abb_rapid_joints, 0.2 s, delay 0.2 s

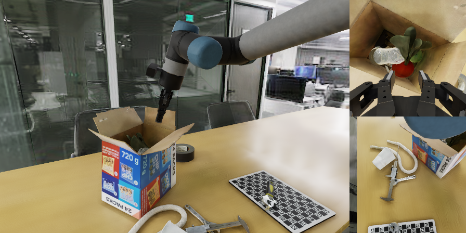R joints -178 -63 77 -118 -78 -62, 726 204 302, 23 22 -95, 89 -43 12, 41. Camera 77 437 492, 88 -39 -27, -40 -91 0
MoveAbsJ [-178.5,-62.8,76.9,-118.4,-78.0,-62.1], vmax, fine, tool0;
g_MoveTo 41.4;

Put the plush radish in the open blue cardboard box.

MoveAbsJ [-179.4,-68.2,69.6,-106.0,-77.6,-63.0], vmax, fine, tool0;
g_MoveTo 84.7;
